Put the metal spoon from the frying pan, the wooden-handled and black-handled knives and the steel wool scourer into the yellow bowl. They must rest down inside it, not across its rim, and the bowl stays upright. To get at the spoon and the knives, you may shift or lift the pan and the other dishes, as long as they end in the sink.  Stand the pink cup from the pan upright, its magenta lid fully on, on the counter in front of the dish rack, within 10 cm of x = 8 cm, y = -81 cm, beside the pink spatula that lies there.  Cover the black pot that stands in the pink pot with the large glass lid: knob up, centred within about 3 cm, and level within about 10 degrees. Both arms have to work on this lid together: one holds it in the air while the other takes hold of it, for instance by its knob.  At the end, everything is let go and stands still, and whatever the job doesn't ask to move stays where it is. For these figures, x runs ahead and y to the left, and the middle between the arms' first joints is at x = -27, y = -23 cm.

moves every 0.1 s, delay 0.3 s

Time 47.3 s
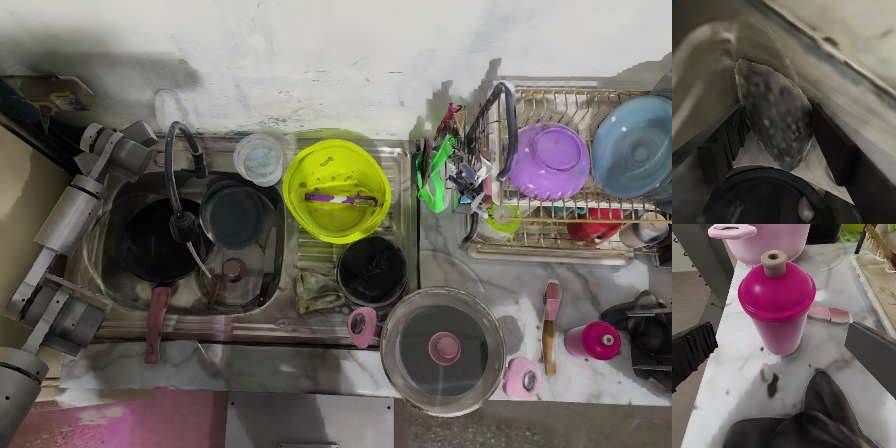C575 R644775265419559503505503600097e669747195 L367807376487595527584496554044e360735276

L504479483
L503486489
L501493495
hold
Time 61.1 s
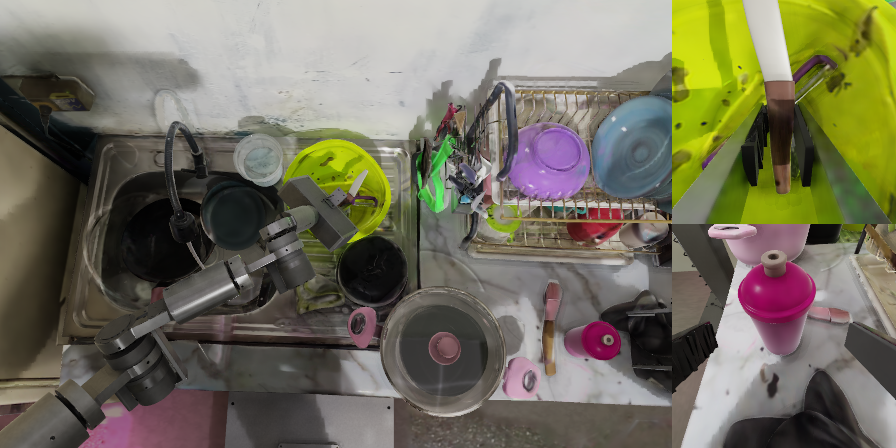C575 R644775264419559503505503600097e669747195 L499790342541581542567504426017e404731260

L499499502
L500499500
hold
hold
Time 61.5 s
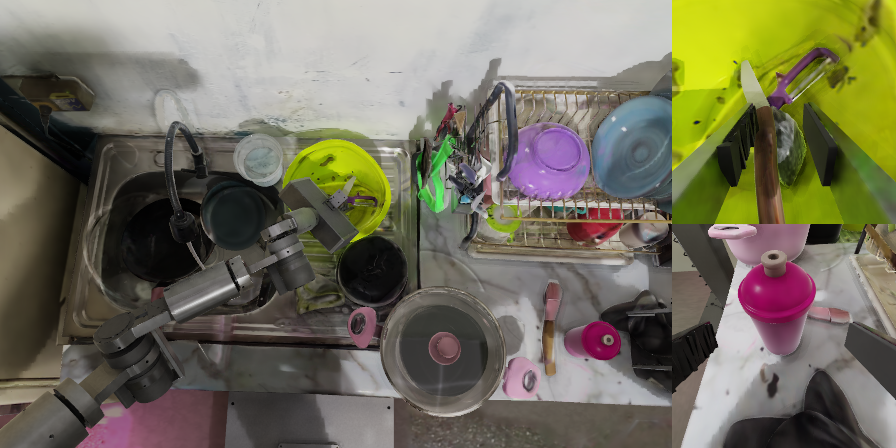C575 R644775264419559503505503600097e669747195 L499792342541581541567504426032e403731261

hold
hold
hold
L499494499
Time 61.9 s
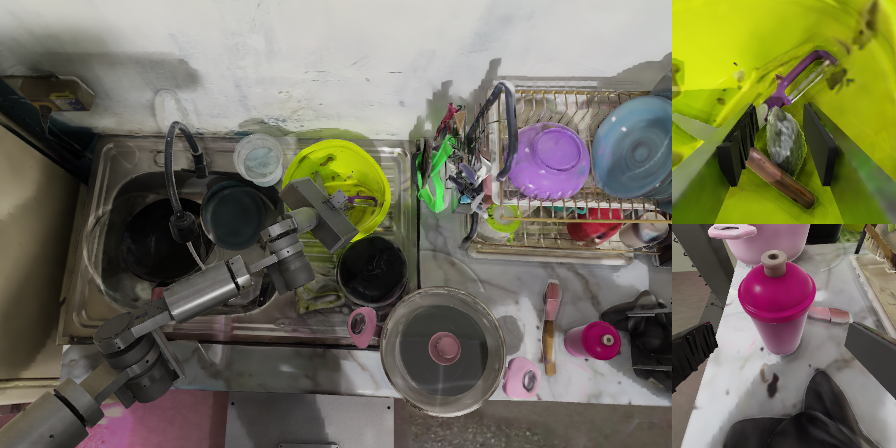C575 R644775264419559503505503600097e669747195 L499792342541581542567504426032e403731261

L498488498
L495476495
L493465493
L490462492500499500500
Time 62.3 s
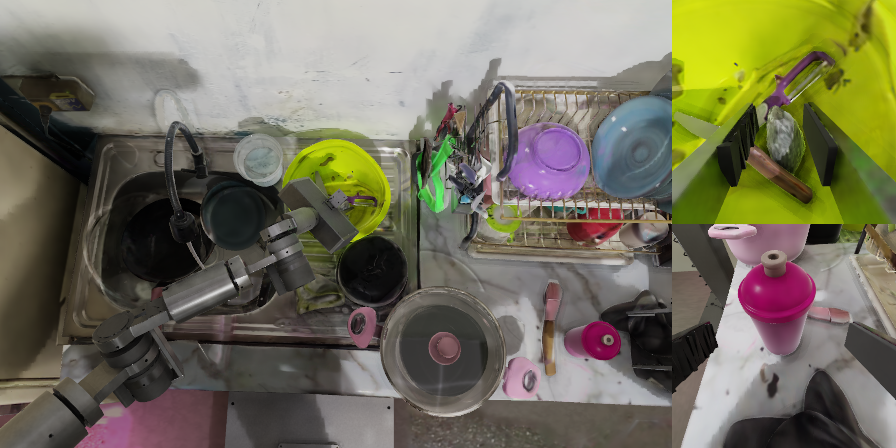C575 R644775264419559503505503600097e669747195 L499790341541581541567504426032e402731262

L488461489500498499500
L481476486499493498500
L475491483498489498500
L469504478497487497480e477524493
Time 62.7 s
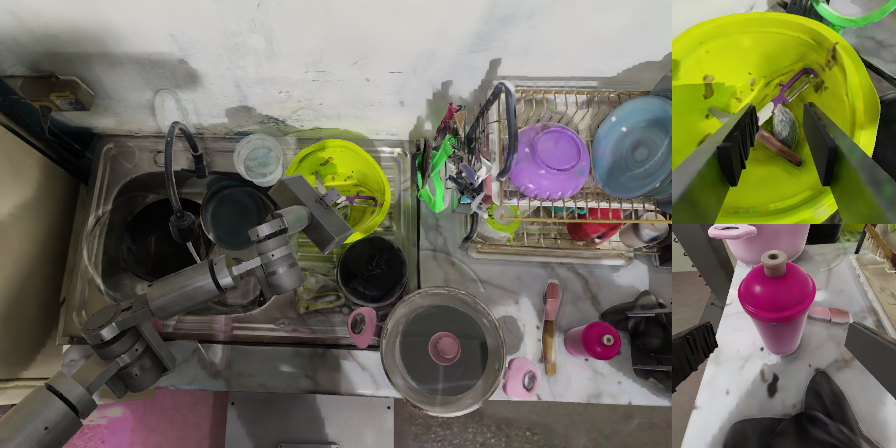C575 R644775264419559503505503600097e669747195 L495775337541581542568503427032e396732264

L464512476496483496480e475530486
L461515475496482496494
L461516473496483496500
L461516473495482496500
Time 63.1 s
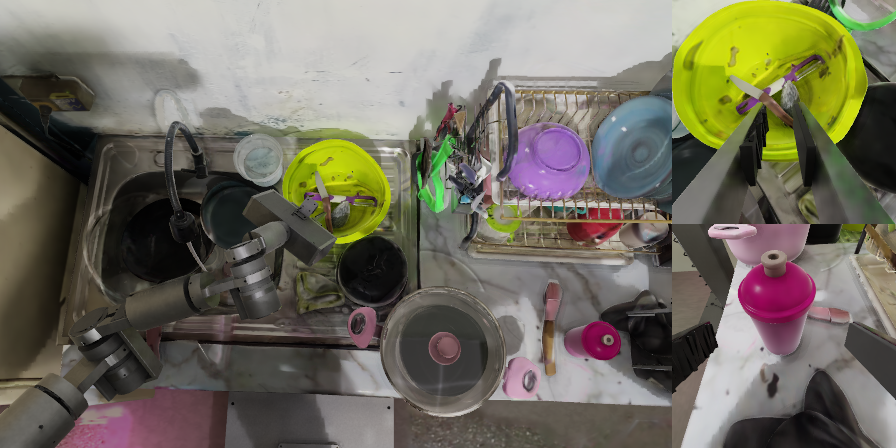C575 R644775264419559503505503600097e669747195 L482772329536581546581498442016e388741263

L461515473495482496500
L460517475496483497500
L458519477497484498500e485526468
L455523481497486500500e482524469
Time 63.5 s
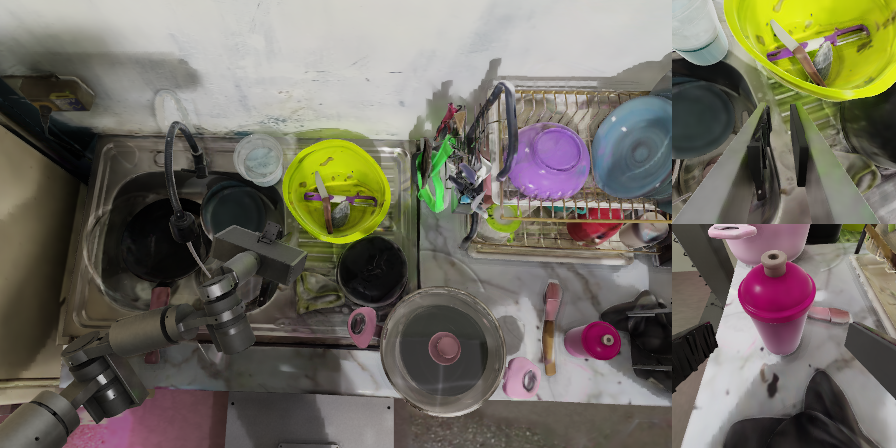C575 R644775264419559503505503600097e669747195 L464778318527583549594489468013e379754253

L453527484497488502500
L451528490498489503500
L451529494499490504500
L455532505502490504500
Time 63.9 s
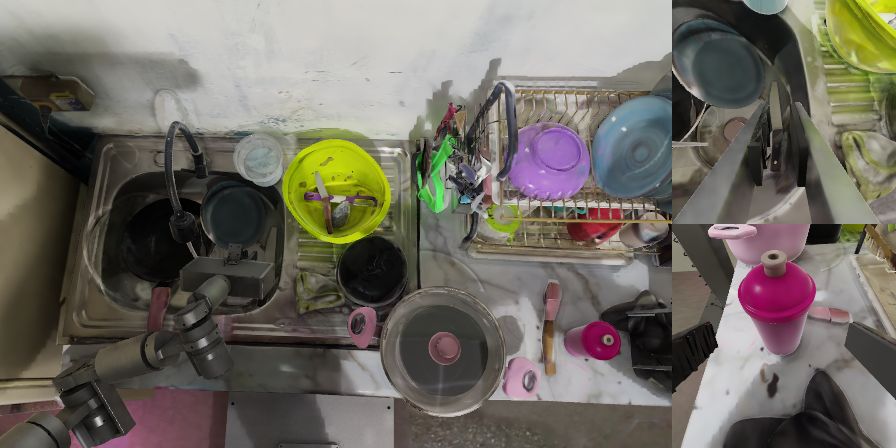C575 R644775264419559503505503600097e669747195 L447786310517584551598486489013e372763242

L458535515504490503500
L462536521506490502500
L466536526507491502500e483506487
L472531523506493503500e490504490
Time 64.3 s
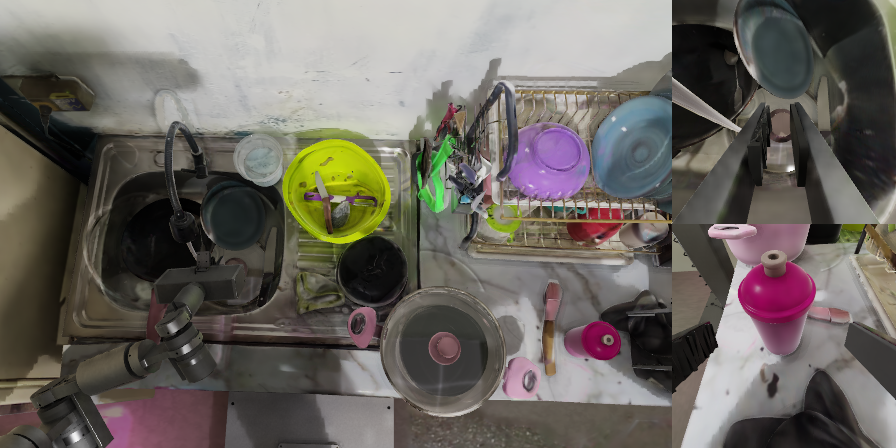C575 R644775264419559503505503600097e669747195 L427799309505585553599491506013e360769234

L477525518505493502500
L484517512503495501500
L490511507502498501500
L495505504
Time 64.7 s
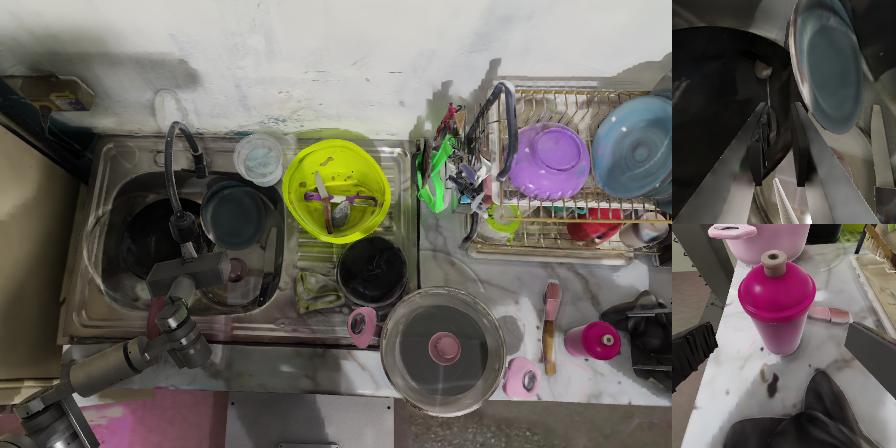C575 R644775264419559503505503600097e669747195 L411815321493578562598492520013e351771229

hold
hold
hold
L499505505499500500500
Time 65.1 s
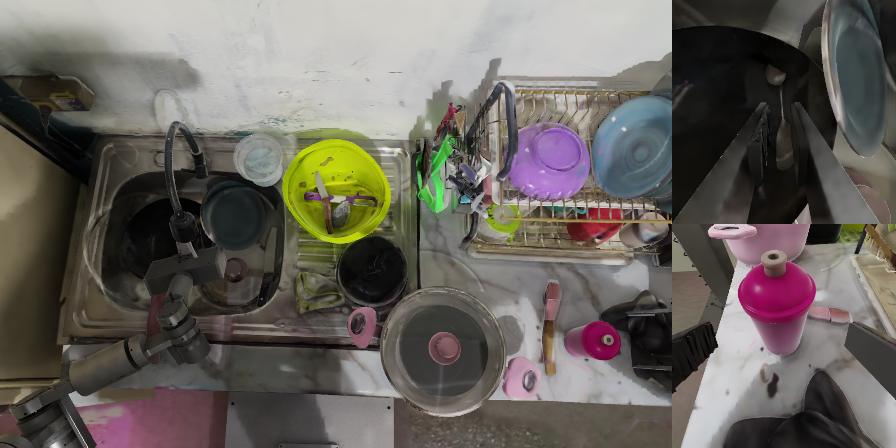C575 R644775264419559503505503600097e669747195 L407819324491577564597493523013e350772229

L499510510
L497516518498500499500
L496523524496501498500
L496518520497501499500
L497511514
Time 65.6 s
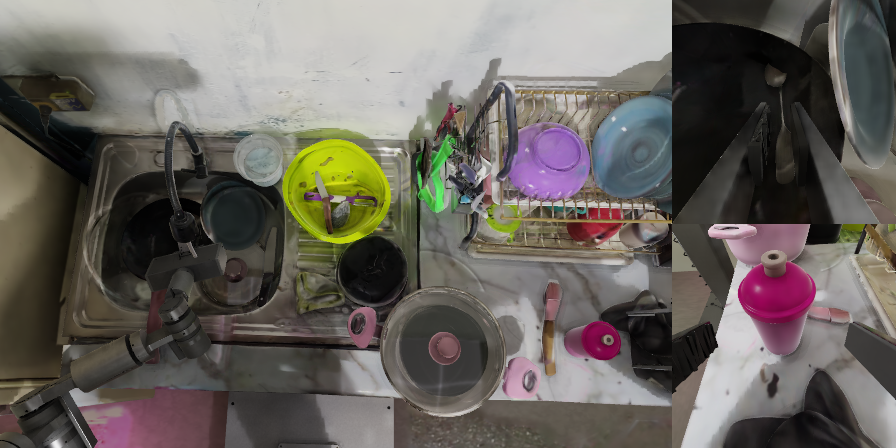C575 R644775264419559503505503600097e669747195 L407823327491578562597493523013e350771231

L499505507
hold
hold
hold
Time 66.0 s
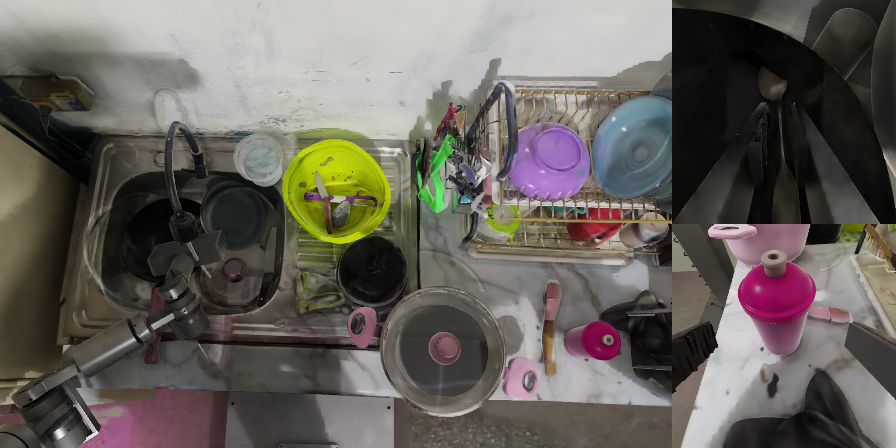C575 R644775264419559503505503600097e669747195 L405830335493580560597492522013e351769235

L500504500499500499500
L500508500499500498500
L500507500499500498500
L499507500
L499506501
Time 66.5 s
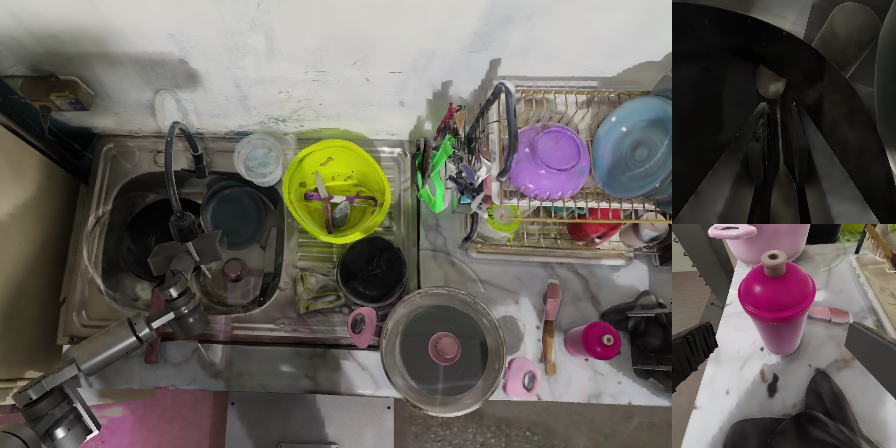C575 R644775264419559503505503600097e669747195 L406831335494580559597491522013e351769235

L499504500
L500502500500500500487
L500501500500500500487
hold
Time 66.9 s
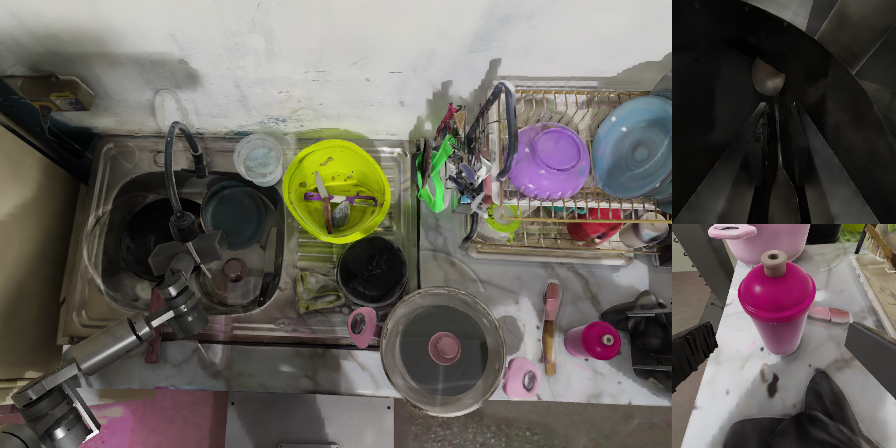C575 R644775264419559503505503600097e669747195 L406833335495581559597490522013e351769235

hold
hold
L500493497
L500486494
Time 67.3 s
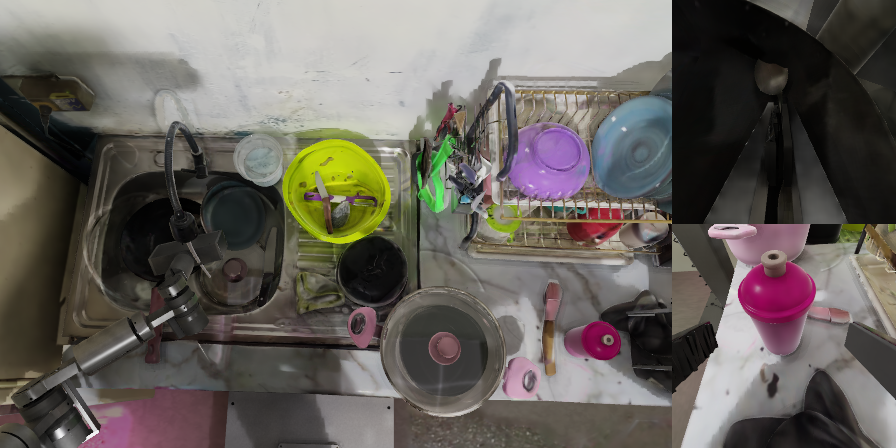C575 R644775264419559503505503600097e669747195 L406834335495581559597490522003e351769235

L500476490
L500467486
L500474489
L500483493
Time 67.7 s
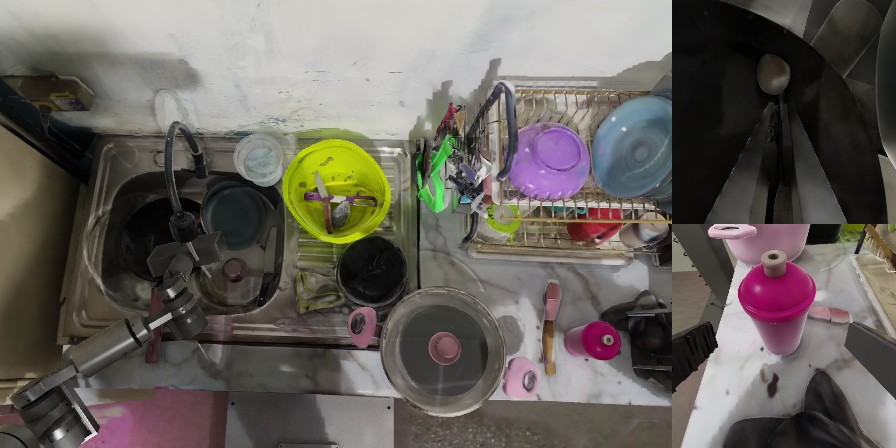C575 R644775264419559503505503600097e669747195 L406830334495581559597490523002e350769235

L500491497
hold
hold
hold
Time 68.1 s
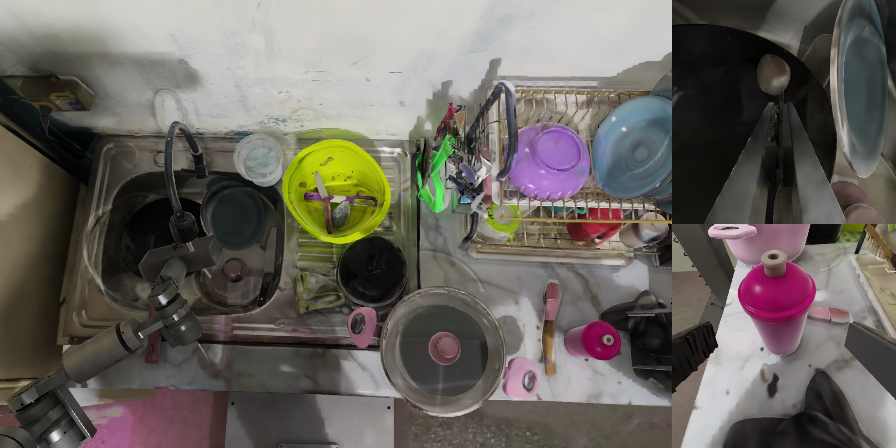C575 R644775264419559503505503600097e669747195 L406819329495581559597490522002e348770233

L501496495500501500507
L503492490500502500500
L507485481499504501500
L510478474499506502500
L513471467499507502500
